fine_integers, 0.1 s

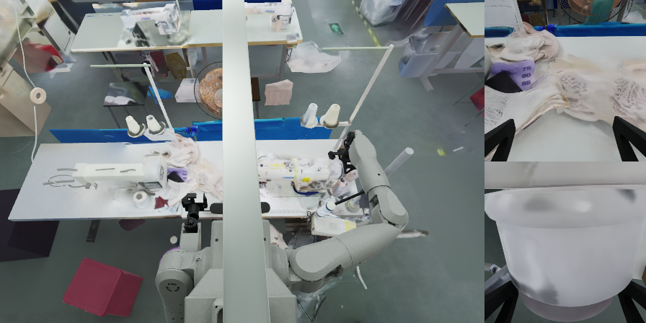R 575 -583 216, -23 1 -97, 97 -2 -23, 90. L 456 255 135, 94 2 -34, 1 -100 -2, 89. Camera -117 -10 1471, 51 0 -86, -2 -100 -1
57478,-58259,21564,-21158,-20807,2358,9000,45633,25507,13451,-25537,34,-17950,8946

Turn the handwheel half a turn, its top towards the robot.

57500,-58222,20832,-21465,-21304,1639,8646,45631,25493,13447,-25541,19,-17952,8946
